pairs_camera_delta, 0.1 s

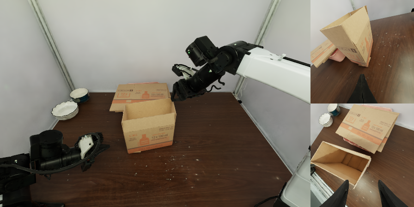R 95 -26 551, -43 40 81, 82 -21 53, 61. L -183 163 525, 74 -5 67, 46 77 -44, 0. Camera 582, 0 -77 -64

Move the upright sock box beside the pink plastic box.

R: position x=+1 y=+6 z=+5 rotation rx=-5.4 ry=+15.3 rz=+4.8 grip=-1
